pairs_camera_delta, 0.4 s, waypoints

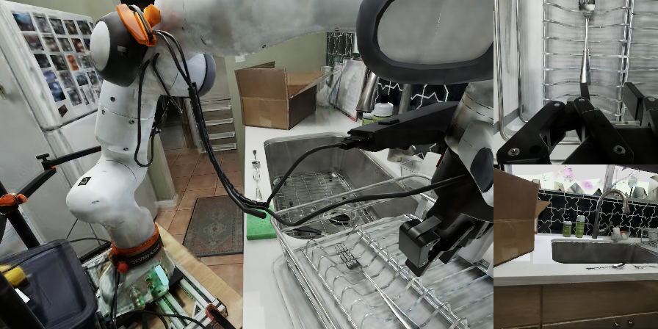R 236 121 313, 8 79 61, 94 -27 23, 41. Camera 683, -11 -89 -44

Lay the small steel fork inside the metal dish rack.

position x=-13 y=-36 z=-20 rotation rx=-0.7 ry=+0.4 rz=+2.1 grip=+1
